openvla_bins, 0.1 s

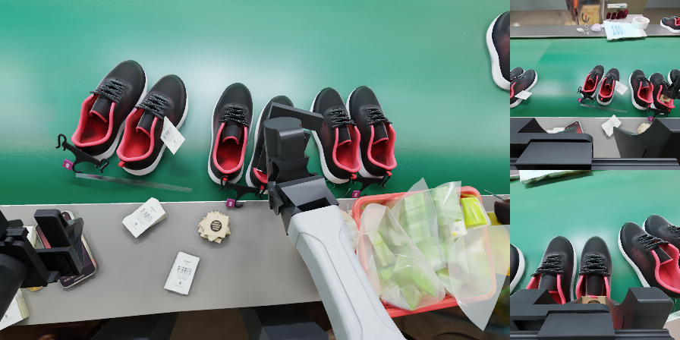R 41 -32 623, 1 -47 88, 97 22 10, 45. L -284 79 373, -14 -62 77, 98 0 18, 74. Camera 661, 16 -19 -97

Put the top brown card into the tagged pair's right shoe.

128 128 128 128 128 128 144 128 128 128 128 128 128 254
